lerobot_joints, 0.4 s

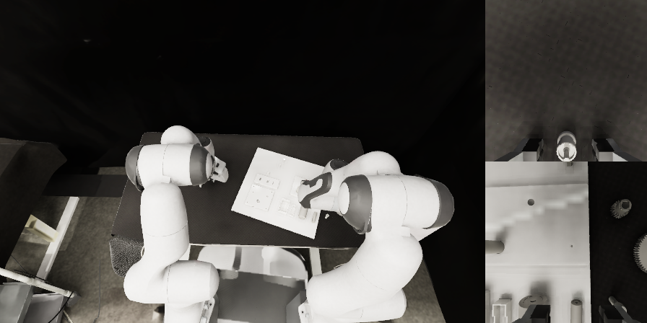R joints 1 10 -2 -154 4 164 58, 413 -251 83, 1 1 -100, -29 -96 -2, 36. L joints 5 33 -3 -128 5 160 58, 532 259 17, 0 0 -100, -28 -96 0, 38. Camera -145 49 1152, 57 4 -82, 7 -100 1
{"right_j1.pos": 1.4, "right_j2.pos": 10.1, "right_j3.pos": -1.5, "right_j4.pos": -153.7, "right_j5.pos": 3.7, "right_j6.pos": 164.3, "right_j7.pos": 58.3, "right_grip.pos": 47, "left_j1.pos": 4.6, "left_j2.pos": 32.5, "left_j3.pos": -3.1, "left_j4.pos": -128.1, "left_j5.pos": 5.4, "left_j6.pos": 160.4, "left_j7.pos": 57.9, "left_grip.pos": 48}

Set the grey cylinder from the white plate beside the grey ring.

{"right_j1.pos": 5.9, "right_j2.pos": 12.1, "right_j3.pos": -1.3, "right_j4.pos": -146.4, "right_j5.pos": 1.1, "right_j6.pos": 158.7, "right_j7.pos": 65.5, "right_grip.pos": 48, "left_j1.pos": 4.6, "left_j2.pos": 32.5, "left_j3.pos": -3.1, "left_j4.pos": -128.1, "left_j5.pos": 5.4, "left_j6.pos": 160.4, "left_j7.pos": 57.9, "left_grip.pos": 48}
